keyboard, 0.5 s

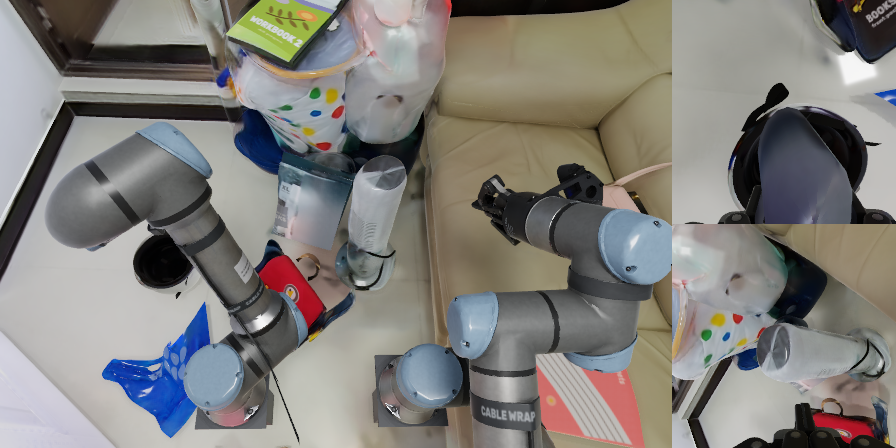R 271 622 395, -22 73 64, 52 65 -55, 0. L -502 1123 626, 0 100 -1, 8 -1 -100, 53. Camera 1492, 2 87 49, 100 -2 0

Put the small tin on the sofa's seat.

R> x1 L> d12 r15 w2 x39
